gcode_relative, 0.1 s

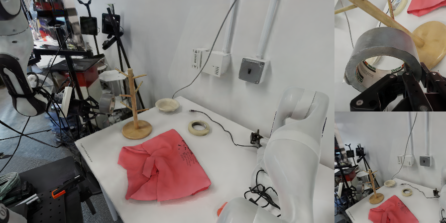R 384 395 128, 89 -23 -38, -45 -47 -76, 16. Camera 292 -408 598, 43 73 -53, 86 -50 0

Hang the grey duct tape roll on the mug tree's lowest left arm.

G91 G1 X3.1 Y2.0 Z0.5 A0.1 B-0.5 C-0.6 S0.4
